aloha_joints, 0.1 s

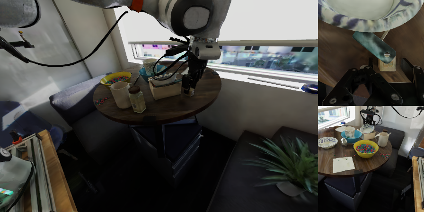R joints -25 50 -2 -62 13 107 59, 692 -292 33, 1 21 -98, 100 -1 0, 59. Camera 278 -525 301, 53 59 -60, 68 -72 -11
[-0.438, 0.875, -0.034, -1.076, 0.222, 1.875, 1.031, 0.66]

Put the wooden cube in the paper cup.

[-0.438, 0.875, -0.034, -1.076, 0.222, 1.875, 1.032, 0.21]
